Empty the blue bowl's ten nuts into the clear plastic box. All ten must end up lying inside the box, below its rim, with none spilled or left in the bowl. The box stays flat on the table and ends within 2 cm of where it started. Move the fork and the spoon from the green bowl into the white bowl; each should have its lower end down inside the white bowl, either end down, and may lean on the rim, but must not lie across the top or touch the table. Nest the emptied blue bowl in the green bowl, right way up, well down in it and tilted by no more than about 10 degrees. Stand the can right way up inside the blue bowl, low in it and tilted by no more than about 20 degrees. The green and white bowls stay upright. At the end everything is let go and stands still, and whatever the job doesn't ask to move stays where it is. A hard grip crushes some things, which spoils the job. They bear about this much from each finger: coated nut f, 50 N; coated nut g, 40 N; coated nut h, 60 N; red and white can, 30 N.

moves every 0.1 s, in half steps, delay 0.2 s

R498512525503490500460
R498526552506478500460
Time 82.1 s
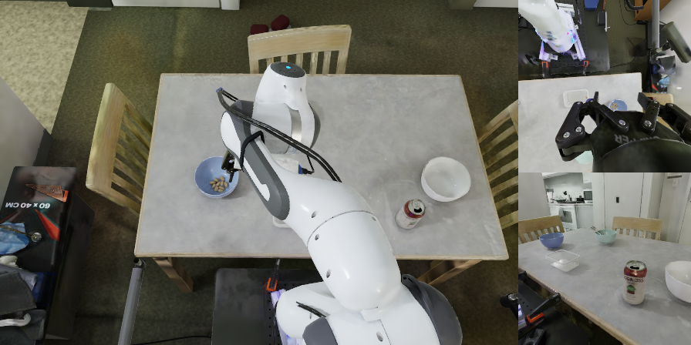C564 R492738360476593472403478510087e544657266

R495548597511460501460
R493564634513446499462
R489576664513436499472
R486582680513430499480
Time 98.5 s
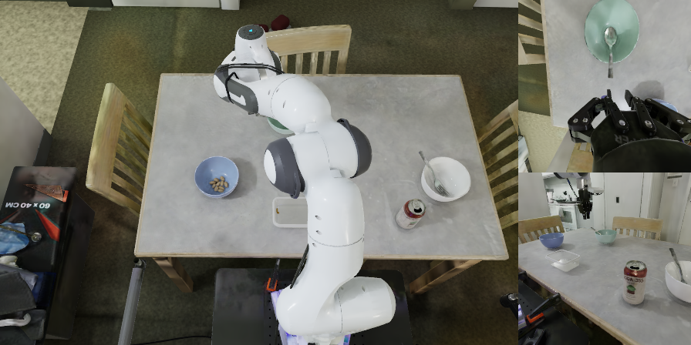C564 R490796460498600501520501402038e530686353

R511506525
R513502521
R507500520
R503498519
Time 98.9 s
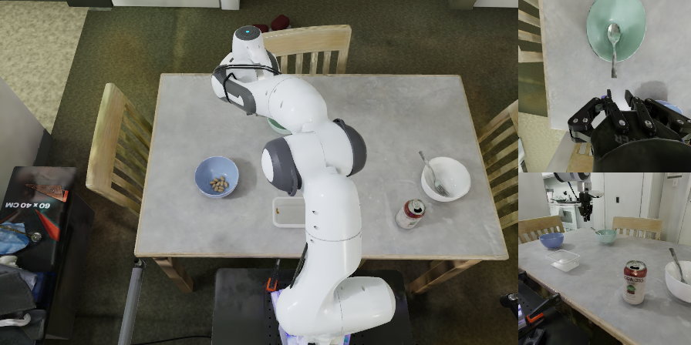C564 R489799461499600500521500402038e529691356

R496496514
R495494507
R496496501
R497496497
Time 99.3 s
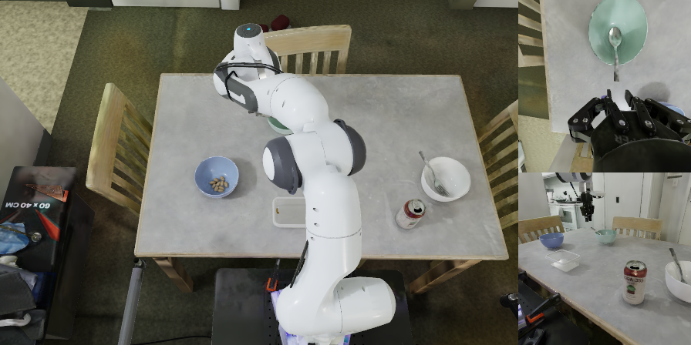C564 R490799464500600499519499402038e529693358

R499498496
hold
R502500496
R502500496
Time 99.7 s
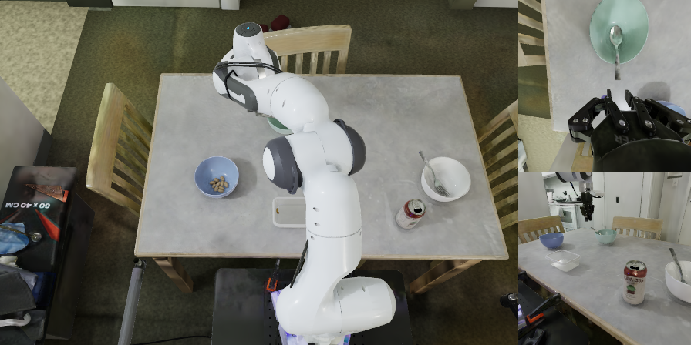C564 R490799464500600499519500402038e529693358

R502500496
R502500496
R502500496
R502500496
R502500496
R511522498
R518546500
R527564503
R532576509
R532574512
R532564512505498503500
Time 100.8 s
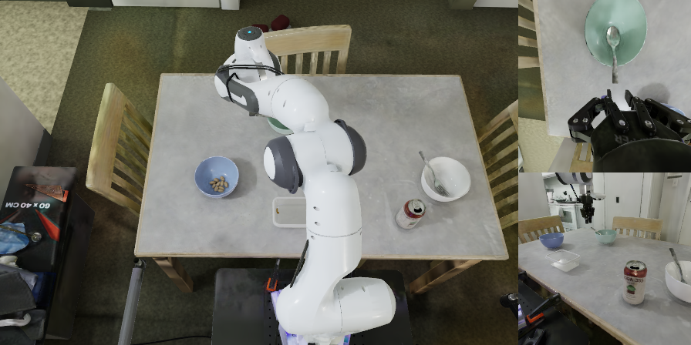C564 R492804462500600497518497402038e530694358

R520542514507496502500
R512522514507496502500
R505508514507496502500
R499502514507496502500
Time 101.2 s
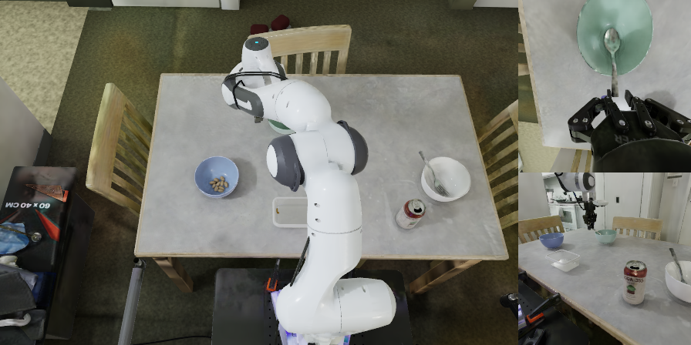C564 R496813462500600497517497402038e531697360

R501502513506496500500
R501502513504496502500
R501502510504496502462
R501504507503498500462
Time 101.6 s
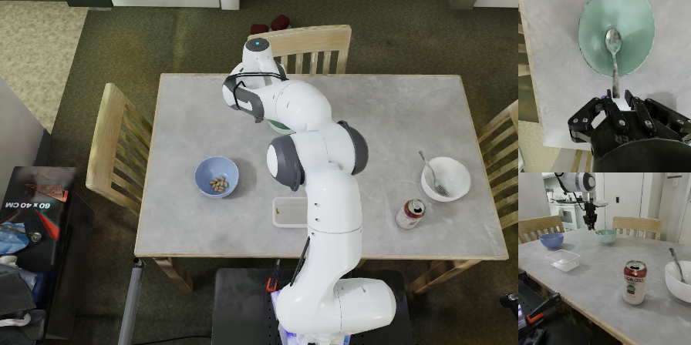C564 R496813463500600498518498402038e532697360

R500504503501498502465
R500504500500500500475
R497502500500500500484
R497502500500500500484
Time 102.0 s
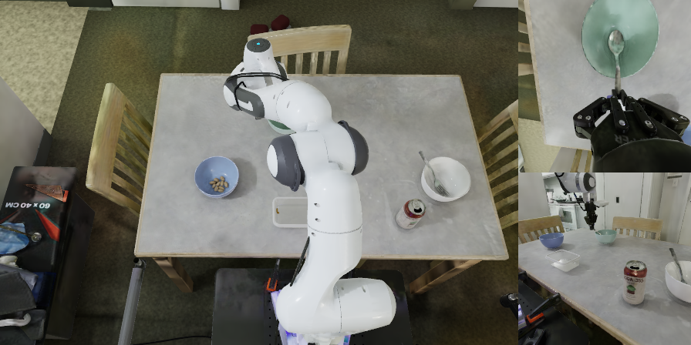C564 R497813464500600500519500402016e532697360

R497502500500500500484
hold
hold
hold
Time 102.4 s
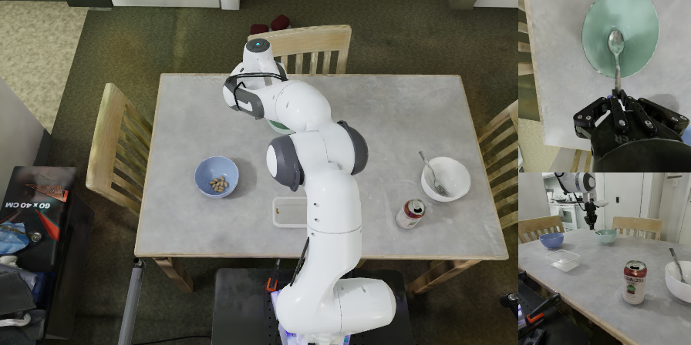C564 R497813464500600500520500402015e531697360

hold
R497472500
R497444500
R499402498
R500362497
R502356490
R501366486
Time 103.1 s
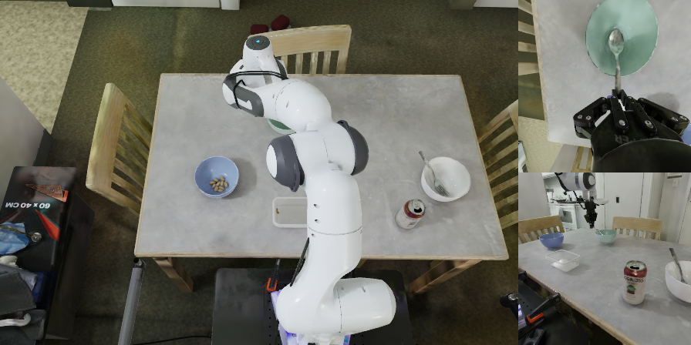C564 R496808465500600502519502402015e531695359

R501410483494500500490
R501450483493500501490
R501478483493500501490
R502490485492500499490
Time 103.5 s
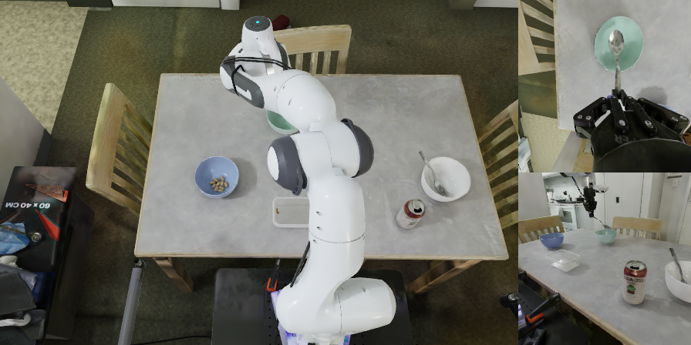C564 R496791466500600503519503402015e532688355

R501492486493500498490
R502490487494500500490
R501490492
R502488496
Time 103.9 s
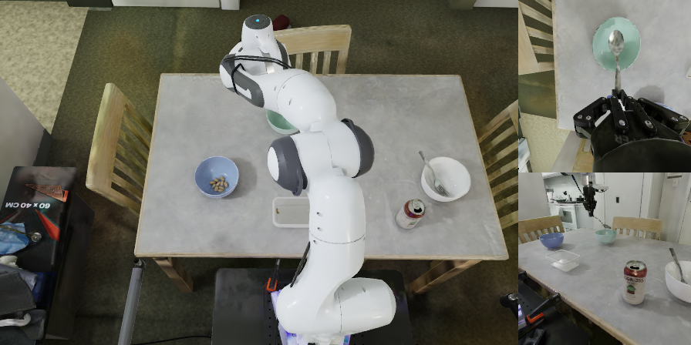C564 R496791464500600501519501402015e532688355

R502488499
R503490500
R503494500
hold
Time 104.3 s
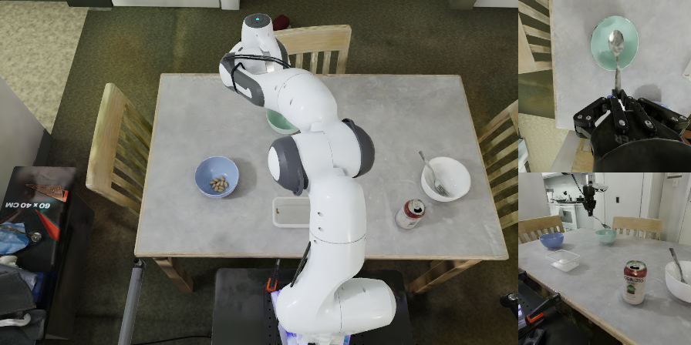C564 R496790464499600500519500402015e532688355

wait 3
R529502493499508498490
R557502490499518498490
R608502477499534498490
R647500467500546500490
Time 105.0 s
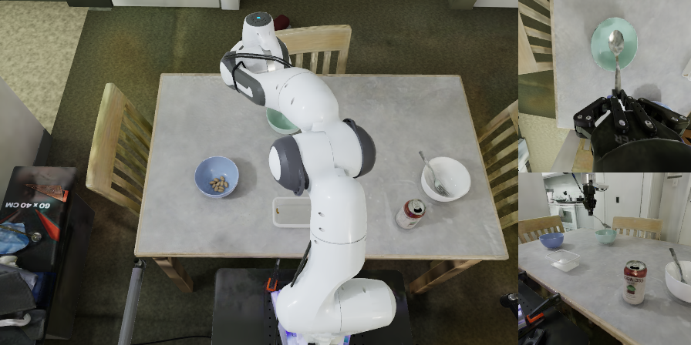C564 R497789464499600500518500402015e533687354

R671498459503556500490
R681496455504562502490
R682496452506564500490
R677496450506564500490
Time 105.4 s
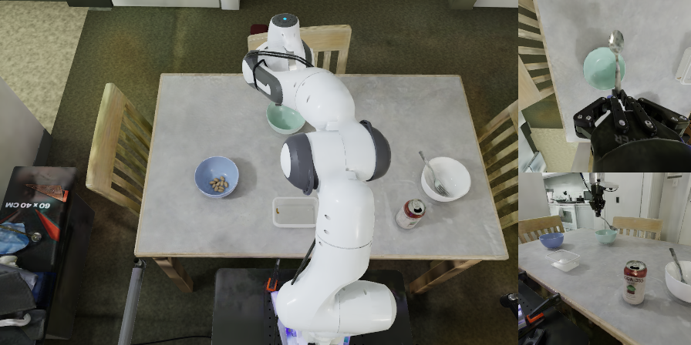C564 R518790461500600498498498400015e539683352

R675498450506564500490
R670498451506564500490
R670500454506566500490
R671498459507566499490
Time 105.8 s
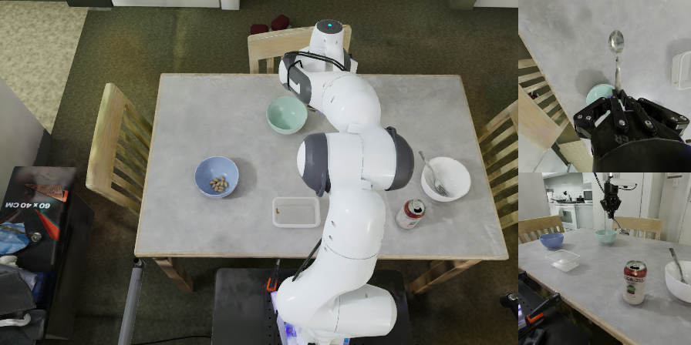C564 R546789455500600497468497405015e547677346

R673498460507566499490
R672498463507564499490
R672500463507564499490
R672500466506564498490
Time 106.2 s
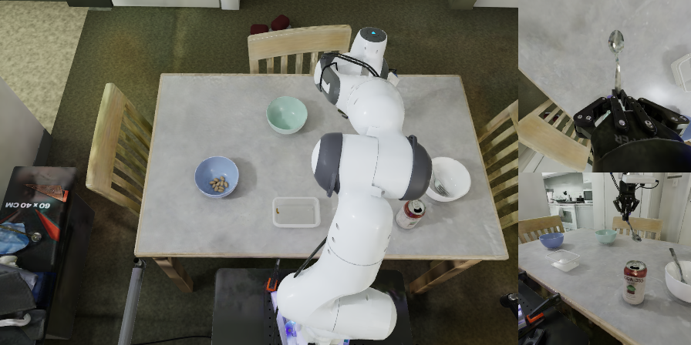C564 R574789449500600497441498419015e554674342

R674500467506566498490
R675500472506566498490
R676500479506564498490
R681504485504564499490
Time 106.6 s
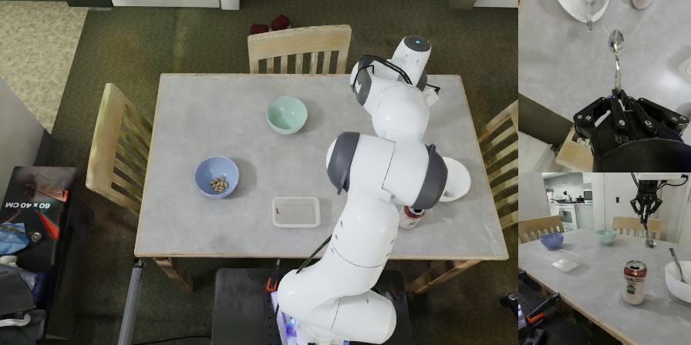C564 R600789441500600498419498441015e560674341

R684508488504564499490
R684510488503564500490
R682520489500564500490
R678526490500562500490
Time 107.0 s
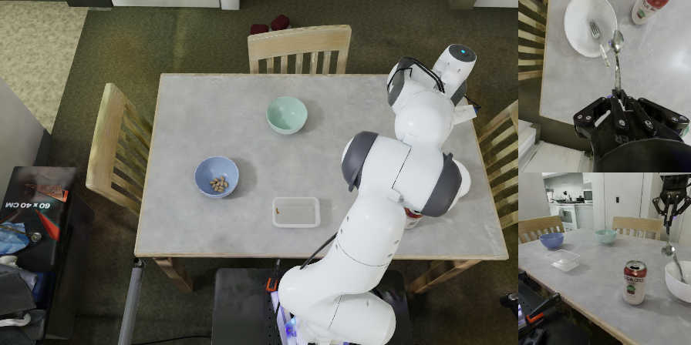C564 R627787435500600500405500468015e567677340

R639564500500548500490
R601600509499534498490
R556618518499520498490
R530622525500512497490
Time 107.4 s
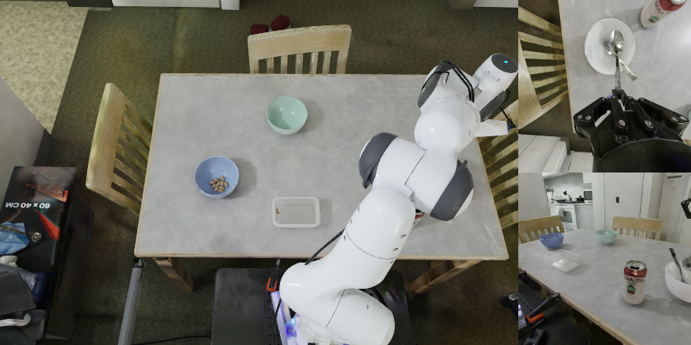C564 R650791430499600500400499495015e576685343

R519600528503508495490
R517576528503506495490
R517544525505506493490
R517520525506506495490
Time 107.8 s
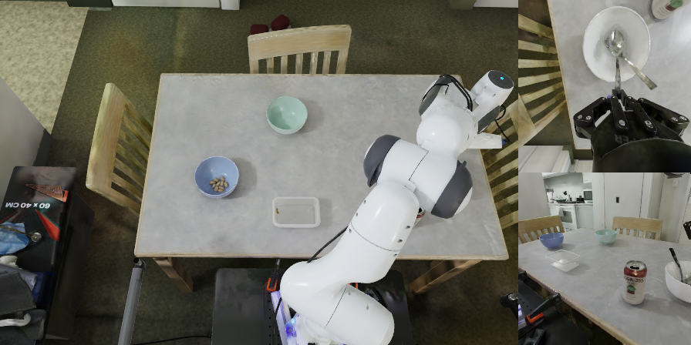C564 R654807429497600498400497499015e581694348

R517506525506506495490
R515502524506506495490
R516504521505506496515
R513508518505506496515
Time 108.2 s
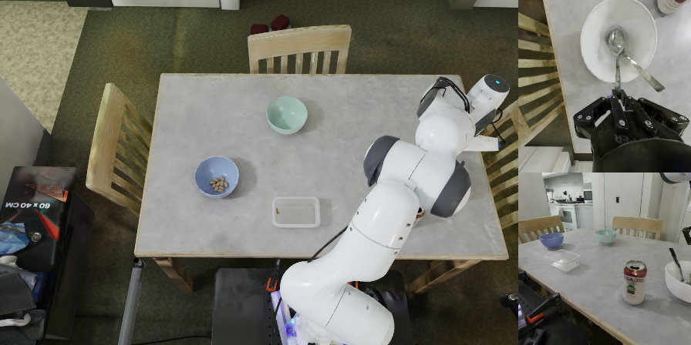C564 R654811430498600498400498500015e582696349

R513508515503504495515
R511510509502502496507
R507506505
R504504502
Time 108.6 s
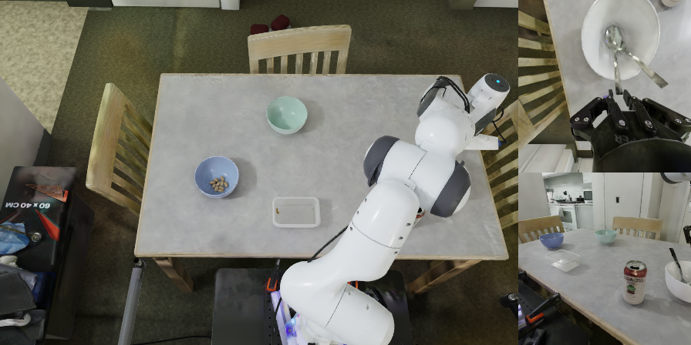C564 R655811432499600500400499502030e582697350

hold
hold
R500496497
R499498498
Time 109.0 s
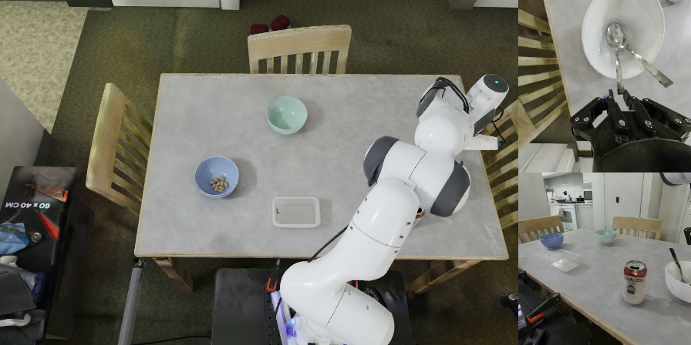C564 R656812433500600500400500502029e582698350

R497498497
R497498497
R497498497
R497498497
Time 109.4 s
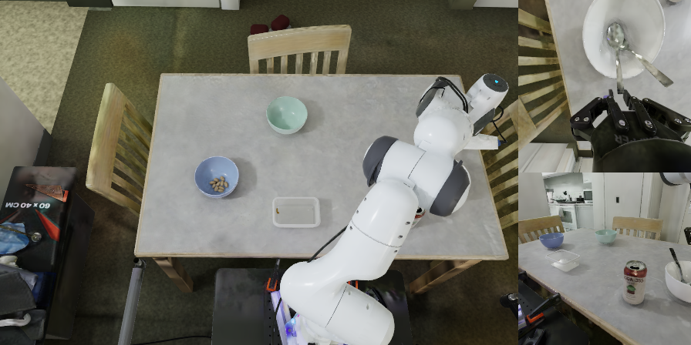C564 R656811433500600500400500502029e582698350

R497498497
R497498497
R497498497
R497498497
R497498497
R497498497
R497498497
R497498497
R497498497
R497498497
R497472497
R497444497
R472412490499494498508
R444388482495490497508
R393412466489478491505
R351444452487468485500
R324478439484464482500
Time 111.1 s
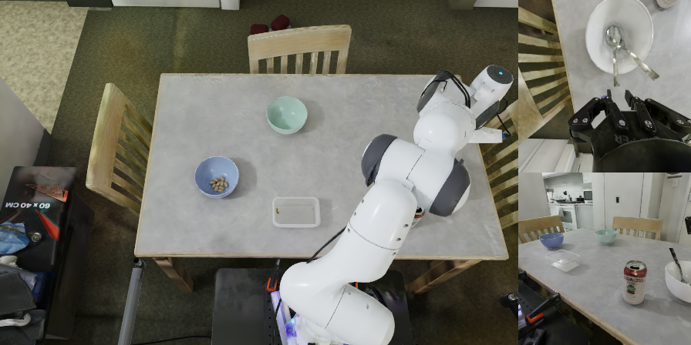C564 R654801434502600501400502500038e578692348

R314500434486462478500
R316506430487462477500
R322504430487460477500
R326500432490460477500
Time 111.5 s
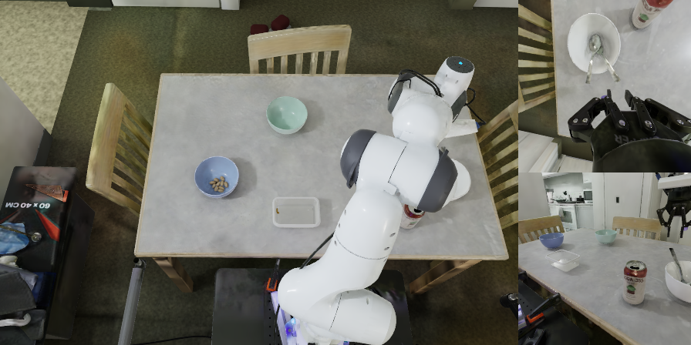C564 R630797429509599494402508482038e565678343

R330496437491460478500
R331494441491460478500
R332492445493460480500
R334492451494460478500
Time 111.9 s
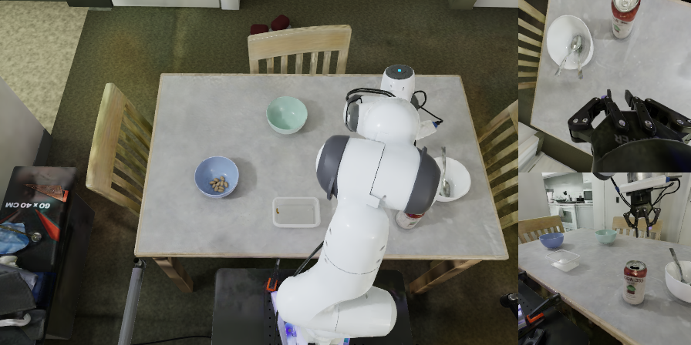C564 R603798421521597489409516463038e552669336

R334494454494460478500
R334494457493460480500
R331496457493460480500
R336492455491460478500
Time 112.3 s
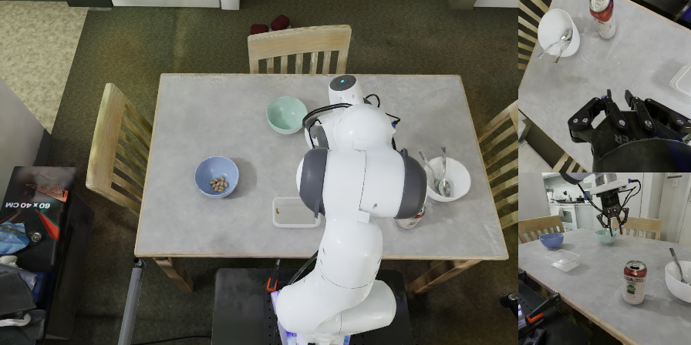C564 R577799414533594489420522445038e544664328

R337490457490460477500
R340490460490460477500
R341490461490460477500
R341490464490460477500
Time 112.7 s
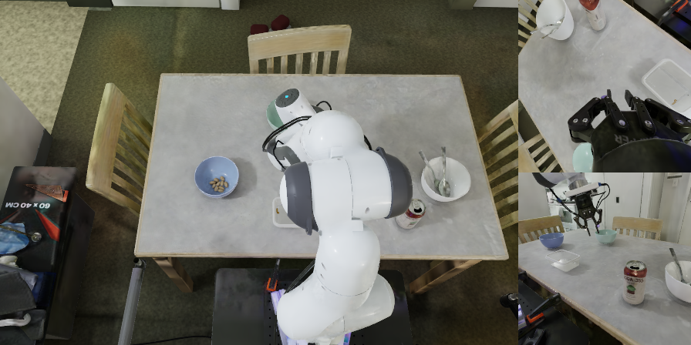C564 R550800407543590492434525429038e536662324

R341492467490460477500
R340494473490460474500
R338498480490460474500
R334502486490460474500
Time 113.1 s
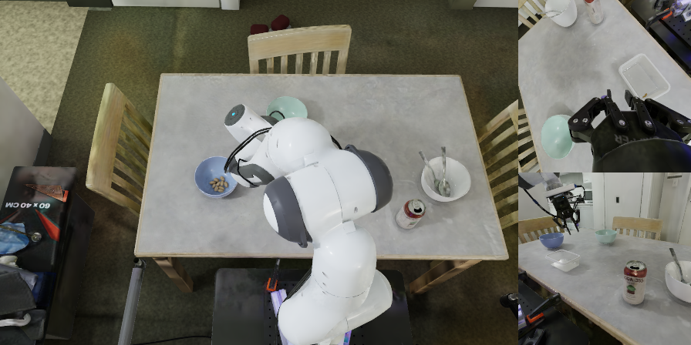C564 R525800399552585496452525416038e529662322

R331506489490460474500
R328510492492462475500
R326510493492462475500
R330514495492464475500
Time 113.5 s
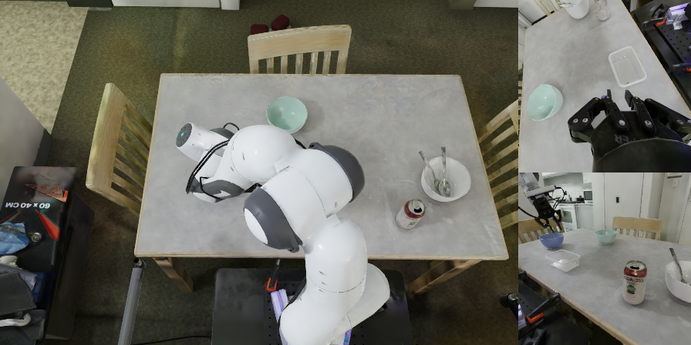C564 R501799392561579502473524407038e519665323

R333518495490464477500
R364530503491470481500
R394540510492476485500
R438534520495486488500
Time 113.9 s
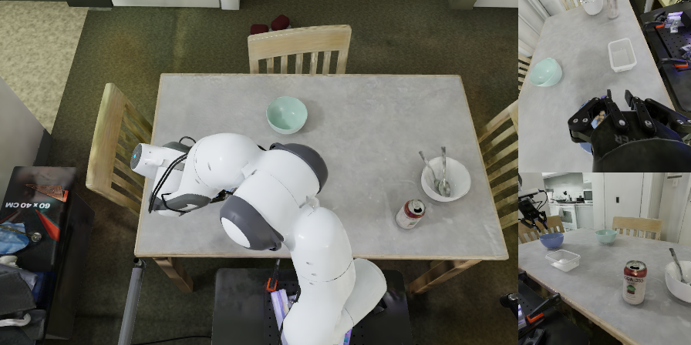C564 R477800386567573511492521403038e507672326

R466522525496492493500
R481508527498494494500
R484500524499494496500
R487496522
